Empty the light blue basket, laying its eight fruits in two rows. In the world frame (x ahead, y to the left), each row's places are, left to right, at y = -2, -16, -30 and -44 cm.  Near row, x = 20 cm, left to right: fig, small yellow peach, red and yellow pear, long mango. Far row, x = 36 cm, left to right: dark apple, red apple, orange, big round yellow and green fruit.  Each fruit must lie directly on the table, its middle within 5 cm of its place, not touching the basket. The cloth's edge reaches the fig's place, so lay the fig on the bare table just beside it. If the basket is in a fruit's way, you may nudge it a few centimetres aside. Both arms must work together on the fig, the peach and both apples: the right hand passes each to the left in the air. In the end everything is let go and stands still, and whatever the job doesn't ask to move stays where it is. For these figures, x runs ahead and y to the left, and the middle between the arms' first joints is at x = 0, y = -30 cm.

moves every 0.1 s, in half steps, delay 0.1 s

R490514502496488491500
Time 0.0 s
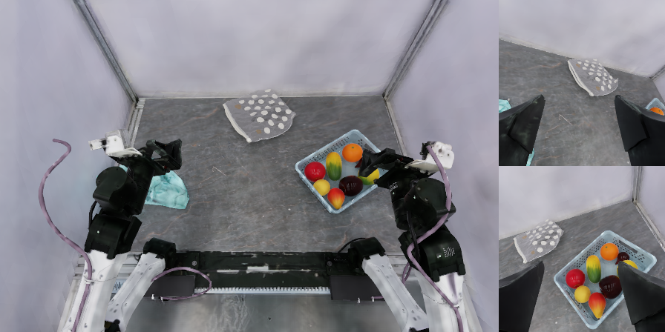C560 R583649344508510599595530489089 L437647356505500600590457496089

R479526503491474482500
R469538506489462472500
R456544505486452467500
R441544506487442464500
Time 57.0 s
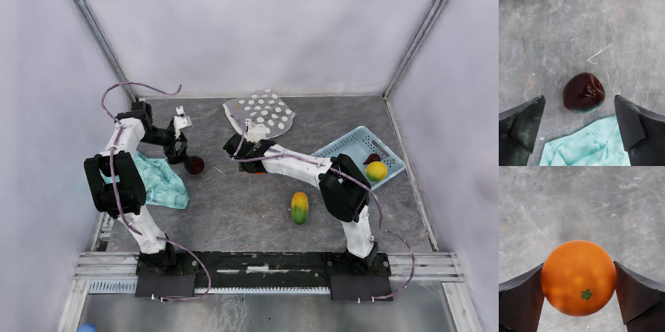C560 R506718378509577564600495492074 L444705394574562527536498407089

R509562529513504498500
R514556529512504497500
R516540525512504497500
R513530523509504496500
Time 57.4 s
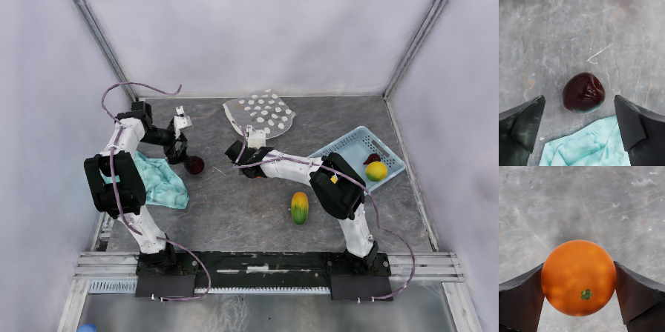C560 R506727380508576565600497491074 L444705394574562527536498407089

R515526517508502494500
R517528516507502492500
R519530513506502490500
R520528510505502491500
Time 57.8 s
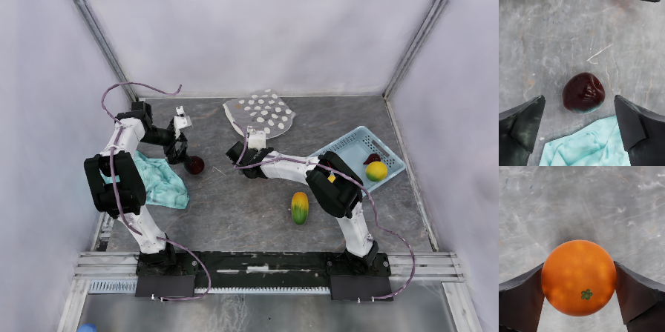C560 R505730382507575566600499490074 L444705394574562527536498407089

R520526510505502491500
R522526509505502491500
R522526509505502491500
R522522505504500489516
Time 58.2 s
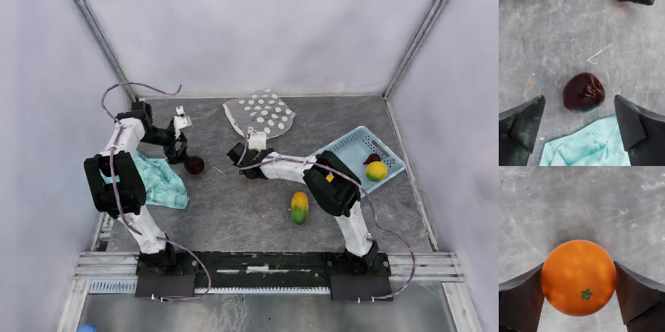C560 R505733383507574567599500490074 L444705394574562527536498407089

R520516504504500489516
R519512502504500489513
R519510502504502489500
R521510501504502489500
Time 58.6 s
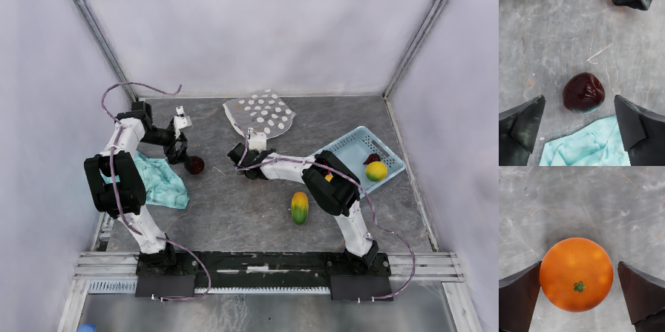C560 R505734384507574567600500490089 L444705394574562527536498407089

R521512501502502490500
R520510500502502490500
R515508499503502492500
R512502501
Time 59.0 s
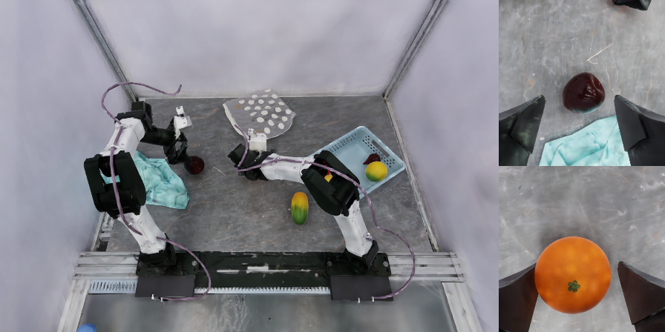C560 R507735384509573567599497490089 L444705394574562527536498407089

R505500502
hold
hold
hold
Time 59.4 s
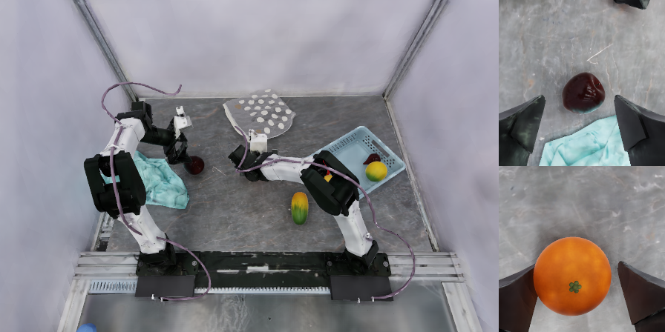C560 R508735384511572568599495489089 L444705394574562527536498407089

hold
R496468491
R491438482
R490394469496502502500
R487348459498506505500
R485356467502508508500
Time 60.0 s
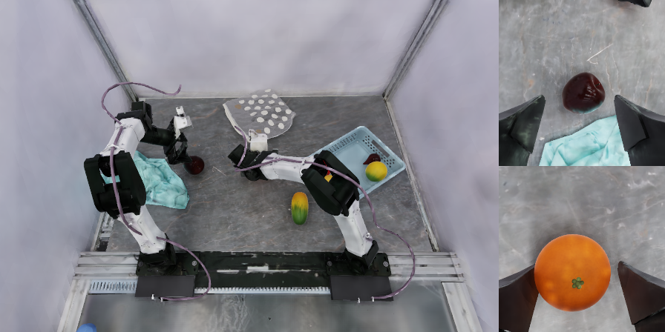C560 R509733383514574566599491489089 L444705394574562527536498407089

R516356464501512511500
R559374461495518509500
R593414467491518504500
R603432480492518506500
